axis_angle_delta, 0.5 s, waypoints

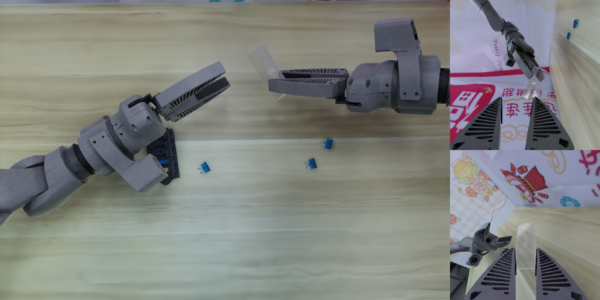R 313 -285 109, 37 83 -42, 51 -56 -65, 40. L 322 -176 141, 33 -93 16, 8 -14 -99, 60. Base. Camera 35 -121 786, 25 -7 -96, -19 -98 2

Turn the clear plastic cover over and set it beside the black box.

right position: -0.8 2.7 3.0; rotation: 0.78 0.46 -0.43 28.6; gripper: 3.6
left position: -0.1 -0.3 0.0; rotation: -0.16 0.26 -0.95 0.1; gripper: 6.2
base: 0.0 0.0 0.0
